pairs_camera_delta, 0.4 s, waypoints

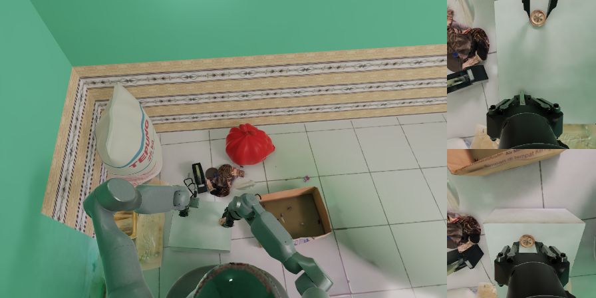R -3 354 1396, -33 43 84, -7 88 -47, 36. L -180 306 1420, 1 37 93, -9 92 -37, 10. Camera 1528, 0 -47 -88

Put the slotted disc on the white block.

R: position x=-2 y=-2 z=+0 rotation rx=+0.2 ry=-0.1 rz=+0.0 grip=-3 | L: position x=+0 y=+0 z=+3 rotation rx=+0.2 ry=+0.1 rz=-0.1 grip=-5
